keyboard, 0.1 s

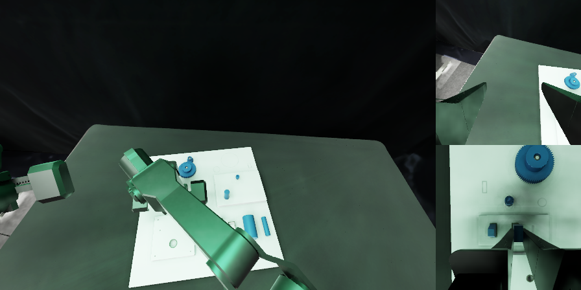R -128 518 220, -4 95 32, 99 0 12, 9. L -354 318 176, -18 68 71, 97 0 25, 78. Camera 558, -1 78 63, 100 1 0

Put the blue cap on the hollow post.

R> f1 x9 L> z2
